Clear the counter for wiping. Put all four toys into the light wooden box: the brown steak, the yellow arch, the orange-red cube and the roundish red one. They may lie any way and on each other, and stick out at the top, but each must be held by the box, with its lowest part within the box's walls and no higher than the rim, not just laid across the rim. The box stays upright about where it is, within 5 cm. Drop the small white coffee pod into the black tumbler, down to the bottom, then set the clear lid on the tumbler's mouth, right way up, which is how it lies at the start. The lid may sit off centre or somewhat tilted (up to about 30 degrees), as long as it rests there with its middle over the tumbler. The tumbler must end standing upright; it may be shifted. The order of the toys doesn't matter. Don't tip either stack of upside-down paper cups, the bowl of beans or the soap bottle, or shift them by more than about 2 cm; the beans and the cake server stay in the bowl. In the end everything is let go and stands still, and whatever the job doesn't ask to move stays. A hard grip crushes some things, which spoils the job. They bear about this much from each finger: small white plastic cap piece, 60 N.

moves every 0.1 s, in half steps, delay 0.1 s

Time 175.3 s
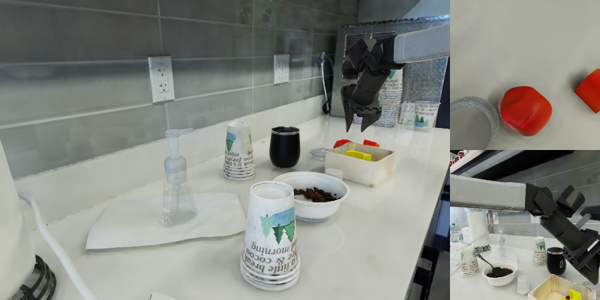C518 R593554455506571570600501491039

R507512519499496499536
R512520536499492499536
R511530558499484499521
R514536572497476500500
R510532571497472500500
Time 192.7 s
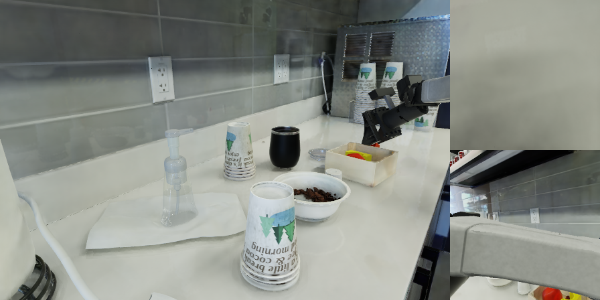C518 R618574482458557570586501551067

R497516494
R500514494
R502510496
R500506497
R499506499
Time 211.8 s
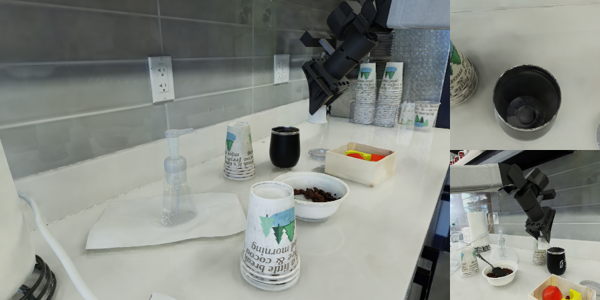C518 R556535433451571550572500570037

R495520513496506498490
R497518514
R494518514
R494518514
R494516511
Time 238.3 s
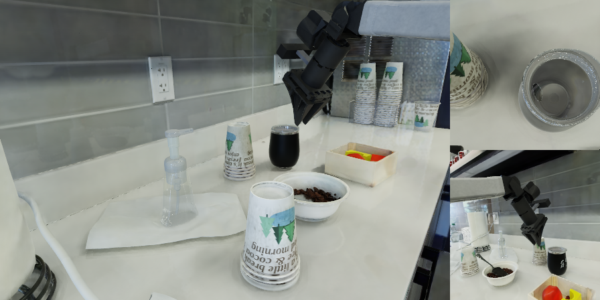C518 R547540426464579549581501558026

R520468475
R512476486
R506476492
R506476492
R507476493
R507476493
R507476493
R504476493
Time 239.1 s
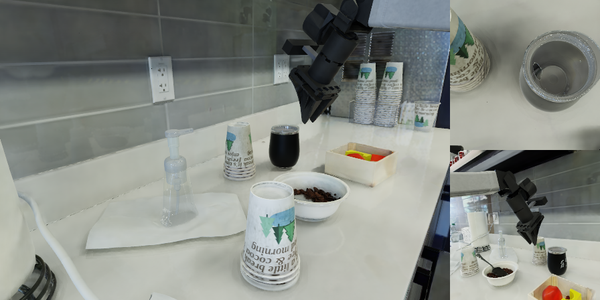C518 R549538422465580548581501558026

R504478496
R503484497
R500492500
hold
hold
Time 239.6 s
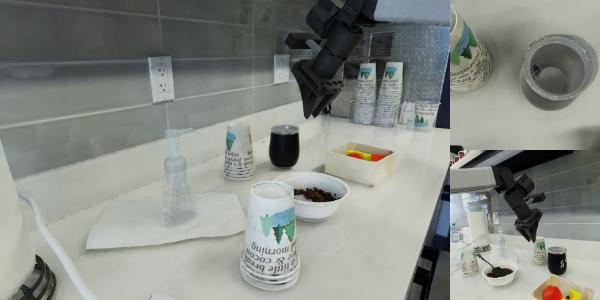C518 R550535421464579549581500559026

hold
hold
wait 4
R500504503
R499506501
R500506500
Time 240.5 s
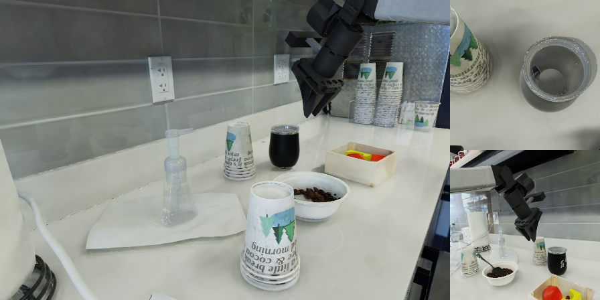C518 R550535422463579550581500559026

R500506500
R500506500
R500506500
R500506500
R500506500
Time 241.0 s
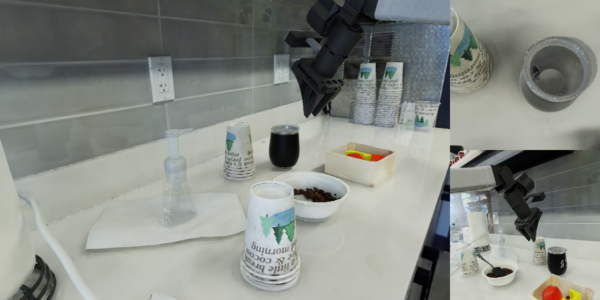C518 R550535422463579550581500559026

R500506500
R500506500
R500506500
R500506500
R500506500
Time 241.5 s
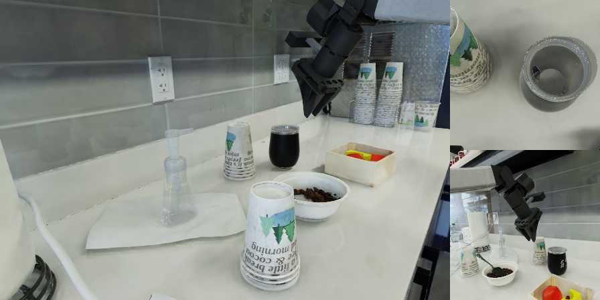C518 R550535422463579550581500559026

R500506500
R500506500
R500506500
R500506500
R500504500
done
